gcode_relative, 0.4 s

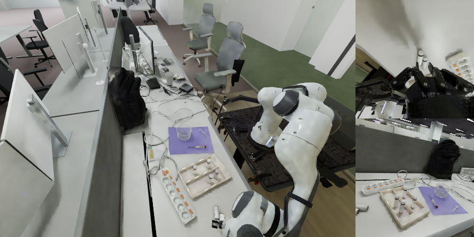R 495 416 89, -13 -28 -95, 90 -43 0, 38. Camera 746 550 931, -18 -71 -68, -97 25 -1

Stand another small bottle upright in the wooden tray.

G91 G1 X-0.2 Y-0.3 Z-19.3 A0.1 B-0.1 C0.2 S38.2
